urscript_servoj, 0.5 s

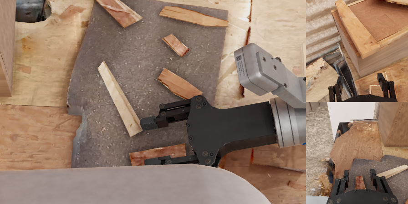R joints 78 37 -127 -71 80 -40 48, 404 -22 48, -6 98 -21, 100 7 4, 44. L joints 2 54 -31 -102 -23 59 -54, 470 433 185, 75 -32 -58, -38 -92 1, 72. Camera -11 -6 842, 51 -2 -86, -3 -100 0
servoj([1.3671, 0.6500, -2.2232, -1.2448, 1.3931, -0.6983, 0.8362]) # right
rq_move(100) # right
servoj([0.0395, 0.9372, -0.5471, -1.7875, -0.3947, 1.0244, -0.9507]) # left
rq_move(0) # left

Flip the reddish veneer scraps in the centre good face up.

servoj([1.3957, 0.6997, -2.2243, -1.2650, 1.4033, -0.6915, 0.8816]) # right
rq_move(99) # right
